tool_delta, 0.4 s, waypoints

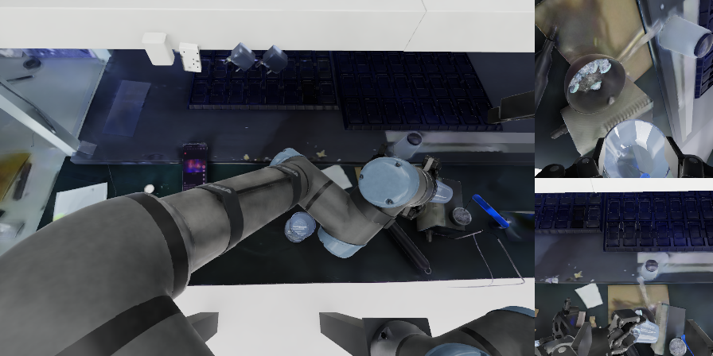R 375 292 238, -1 89 46, 100 1 2, 88. L 388 549 225, 68 69 24, 31 -57 76, 60. Camera 691, 1 91 42, 100 -1 0

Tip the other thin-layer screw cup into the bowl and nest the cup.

R500500500500500500501 L505494490499503507470
